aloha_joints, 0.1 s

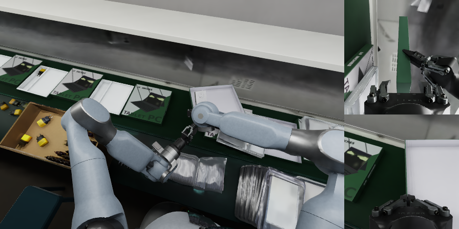R joints -137 -77 102 92 146 -20 58, 578 93 200, 53 16 -83, 35 -94 4, 2. L joints 145 51 -62 -122 147 -35 73, 506 56 207, 90 -43 -5, 9 8 99, 60. Camera 105 75 932, 50 15 -85, 28 -96 0
[2.535, 0.895, -1.080, -2.129, 2.561, -0.604, 1.271, 0.58, -2.390, -1.336, 1.780, 1.604, 2.545, -0.341, 1.010, 0.02]

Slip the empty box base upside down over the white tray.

[2.537, 0.903, -1.088, -2.117, 2.555, -0.598, 1.262, 0.58, -2.389, -1.333, 1.779, 1.604, 2.544, -0.340, 1.010, 0.00]
